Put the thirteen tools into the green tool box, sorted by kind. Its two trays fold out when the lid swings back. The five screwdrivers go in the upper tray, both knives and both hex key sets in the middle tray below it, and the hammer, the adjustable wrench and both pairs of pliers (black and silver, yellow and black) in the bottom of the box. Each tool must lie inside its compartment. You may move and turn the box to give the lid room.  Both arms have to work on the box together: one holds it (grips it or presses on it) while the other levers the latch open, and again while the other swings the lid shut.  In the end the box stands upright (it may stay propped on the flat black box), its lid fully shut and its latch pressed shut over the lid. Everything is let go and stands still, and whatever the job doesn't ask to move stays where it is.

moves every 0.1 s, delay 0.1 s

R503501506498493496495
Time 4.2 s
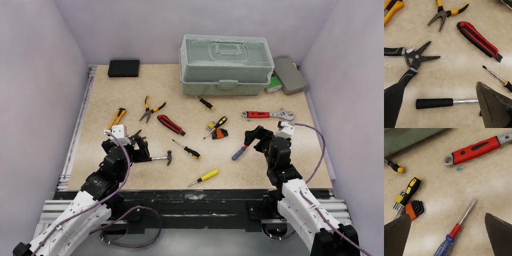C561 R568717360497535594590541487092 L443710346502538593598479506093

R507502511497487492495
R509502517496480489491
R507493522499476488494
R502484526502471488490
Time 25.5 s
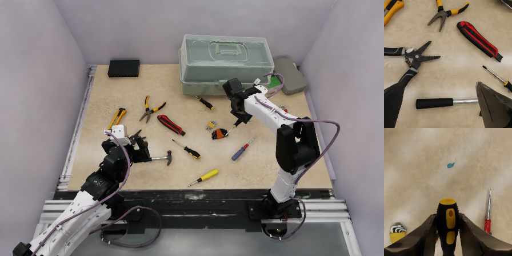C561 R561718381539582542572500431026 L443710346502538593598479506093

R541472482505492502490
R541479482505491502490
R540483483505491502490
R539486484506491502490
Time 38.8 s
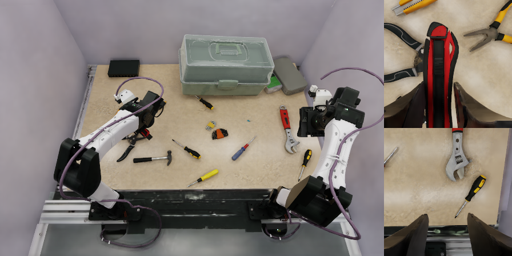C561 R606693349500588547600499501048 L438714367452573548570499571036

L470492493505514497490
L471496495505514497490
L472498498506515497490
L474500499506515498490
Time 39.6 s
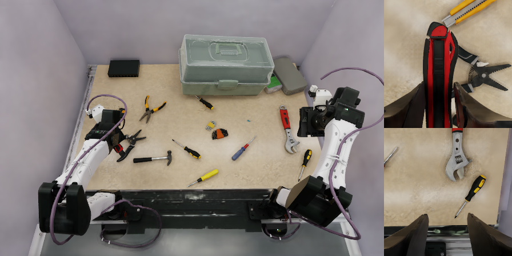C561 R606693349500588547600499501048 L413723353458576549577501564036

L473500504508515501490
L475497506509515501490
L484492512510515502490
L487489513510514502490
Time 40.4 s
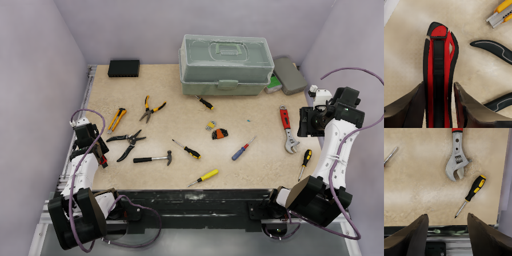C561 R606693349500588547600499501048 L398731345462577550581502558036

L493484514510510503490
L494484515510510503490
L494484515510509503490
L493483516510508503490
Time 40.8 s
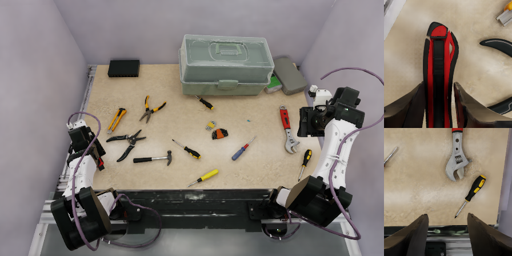C561 R606693349500588547600499501048 L396732344463578551583502556036

L493483516510508503490
L495483517509508503490
L498483517509508503490
L500483519509508503490
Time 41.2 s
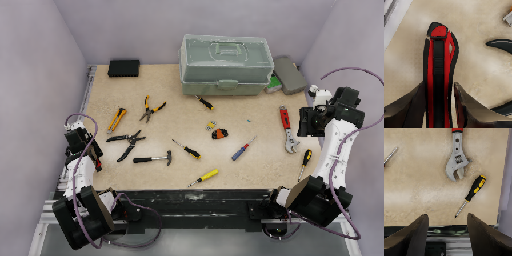C561 R606693349500588547600499501048 L394732343463577552583502555036

L500483519509507503490
L500483518510506502490
L500483518510506502490
L499484517509505502490
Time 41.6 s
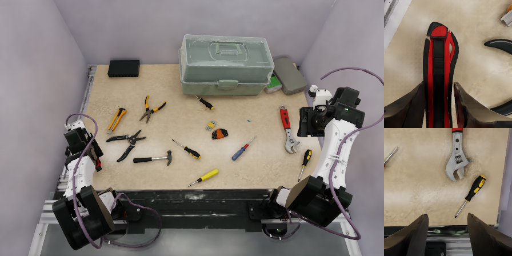C561 R606693349500588547600499501048 L394731344465576554585501553036

L499486513507504502490
L498490508504502502490
L498493505
L498495503
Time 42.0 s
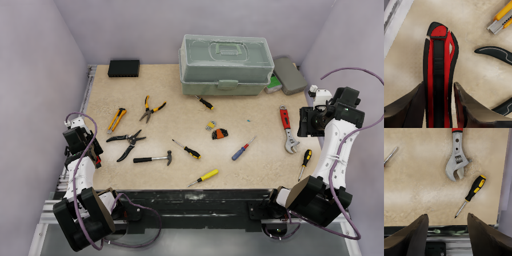C561 R606693349500588547600499501048 L394729347466572560587500550036

L498496502
L499496501
L499496501
L498496501
L498497501
hold
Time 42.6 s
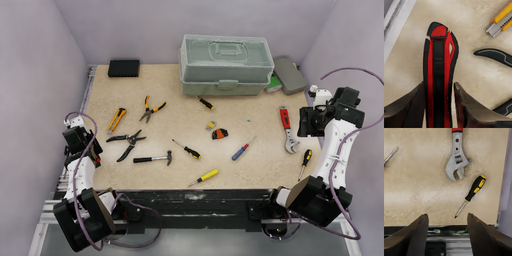C561 R606693349500588547600499501048 L394727348465571561587500550036

hold
L500502498
L500502498
L500502498
L500502498
L500502498
L501502498
L501502499
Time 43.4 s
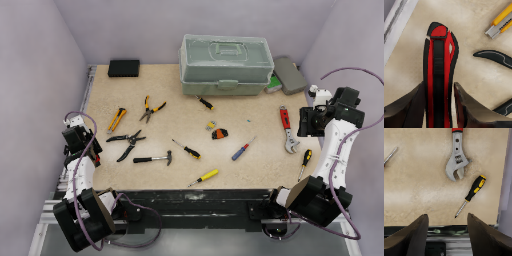C561 R606693349500588547600499501048 L394727348465572560587500550036

hold
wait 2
R491504503501494501505 L500516500
R483508506501488502505 L500531500
R477510507502484503500 L500541500
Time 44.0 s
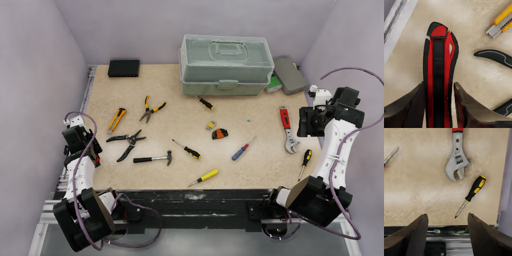C561 R605693350499588548600499504052 L393729348465571560586500550036

R470516509502479504500 L501543498
R465521509502475505500 L500533500
R460522511502472505507 L498516505505500502515
R459522512503470505507 L498506505505500502515
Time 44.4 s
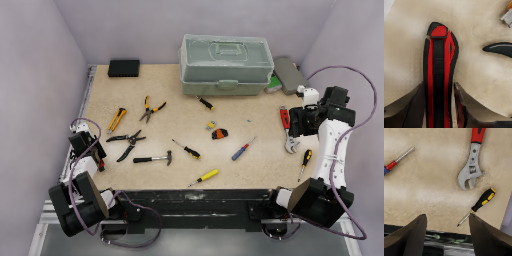C561 R596697353487587548597501524054 L394741347466574558586500550036

R459521513503470505509 L499502503504500502514
R459523513503470506505 L501503499
R461523513502472506507 L503491496
R464524511501473506505 L504477494
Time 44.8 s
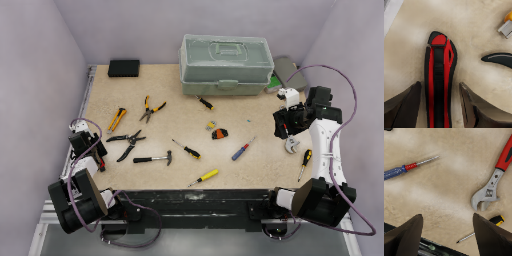C561 R584700357472585546587502550063 L393739349465571561586500550050

R469522509500477506500 L504469494
R468522508500477506500 L504461498499505499500
R466523508500475506500 L508465498495510497500
R471521505500479505500 L511481494492511496500
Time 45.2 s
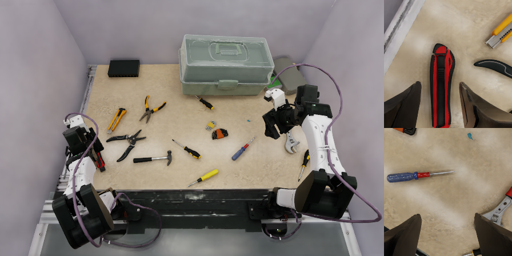C561 R576704360461583540574502567066 L392725351463567564587500549050

R468522505500478506507 L516484499492517496490
R466523505500476506507 L520486503492523496490
R460525507500472506506 L524482512492528496486
R457527508500470507500 L525478519493531497493
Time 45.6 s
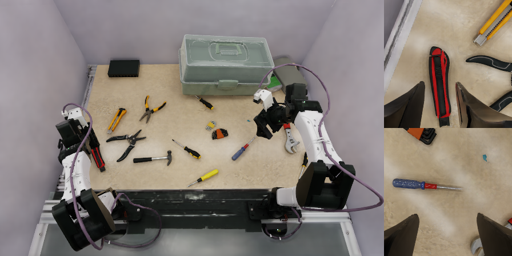C561 R567708363452582532559503581072 L394716354473570566593502536039

R457525508501470507500 L528481523493532497491
R458520510502470507500 L532485524493533497500
R458517512504470507500 L535485526493534497500
R457515513504469508500 L535484527493533497500
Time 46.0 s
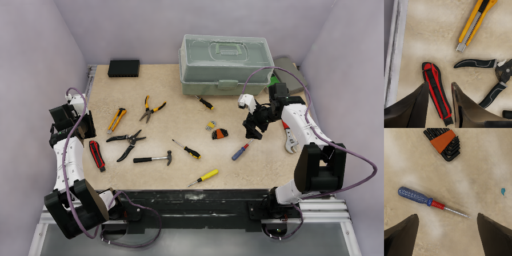C561 R555715366443580517534505594073 L398707363490573568599503511030

R458516510503470508500 L534482527494533497500
R460516508502471508500 L534482525494532497500
R470513502501477507500 L529489514494525497500
R472512499500479507500 L523499503495518497500
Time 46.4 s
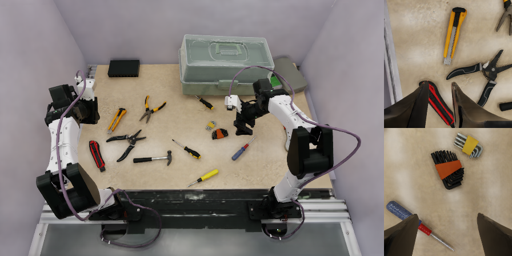C561 R544720372437577505508500600073 L404699374507574567599504485030

R474511497498480506500 L518506494495511496500
R473511497497480506500 L514509492495508496500
R481511494496485505500 L513507495496506496500
R483511489495487505500 L512506497497506496500
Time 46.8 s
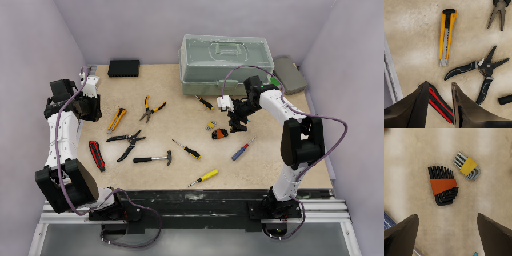C561 R538722375435576497491496600073 L405699373510576564598504480030

R486509488495489505500 L511505498498505496500
R485508491495489505500 L510504499499505497500
R486509491494490504500 L507503499499503498500
R487509490494490504500 L505502499
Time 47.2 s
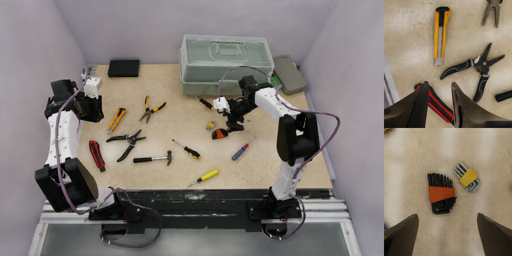C561 R535723376435576493483495598073 L408700373515576563597501476030

R486509488493491504500 L502502499
R487509488493491504500
R489508488493493504500
R492507487493494504500
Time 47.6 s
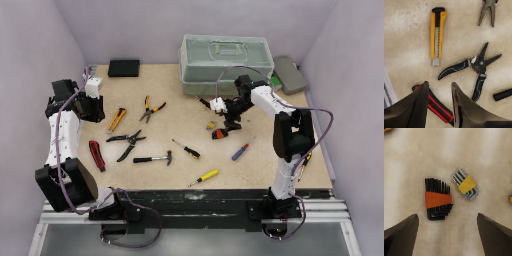C561 R532725377435575489476494597073 L408700372516577562597500475030

R495506486493496504500
R496505487493497504500
R496505487492498503500
R496505487492498503500
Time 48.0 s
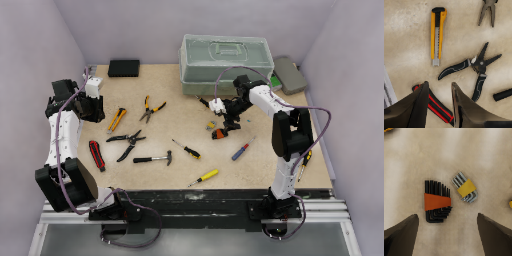C561 R531725376435575487474494596073 L408700372516577562597500475030

R497505488493499503500
R498503491495499502500
R499500495
R500501497
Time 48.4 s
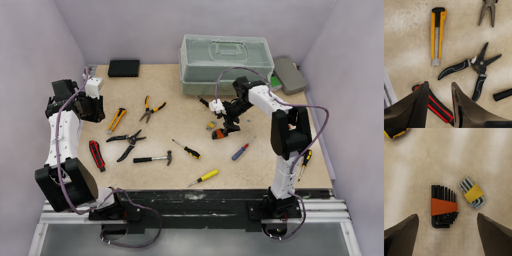C561 R530726374433572482473498596073 L408700372516577562597500475030

hold
hold
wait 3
R501515500501500500494
R502530499500499499494
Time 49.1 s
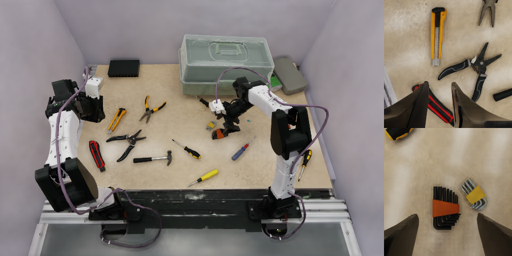C561 R530726373433572482472499596072 L408700372516577562597500475030

R502539498500499499493
R501541499
R501534503
R500527506504500501500
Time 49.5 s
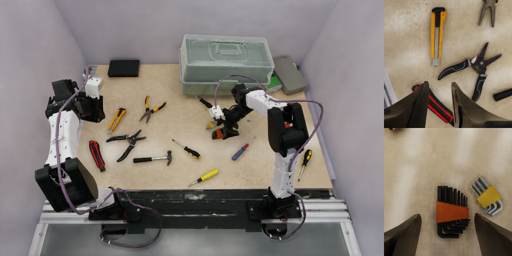C561 R531737371434572478472503596066 L408700372516577562597500475030

R500521507504500501500
R500519504503500500500
R499512503
R500507502
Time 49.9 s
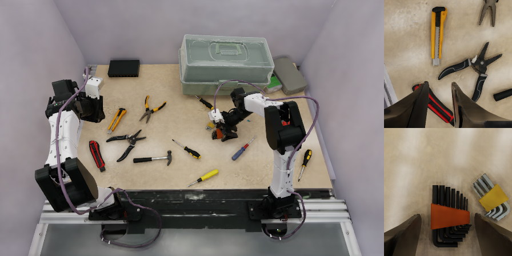C561 R530742372433572480472501596066 L408700372516577562597500475030

R501506501
R502506499
R501505499501500499460
R502505499501500499460
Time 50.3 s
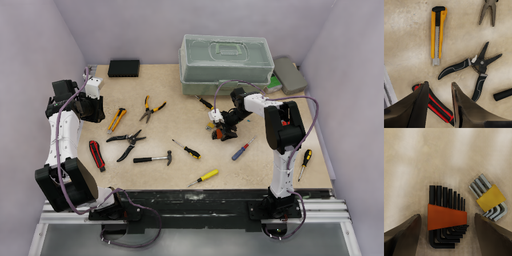C561 R530742373433572480472500596056 L408700372516577562597500475030

R502505499501500499460
R503505499501500499460
R503505499501500498460
R504505499501500498460
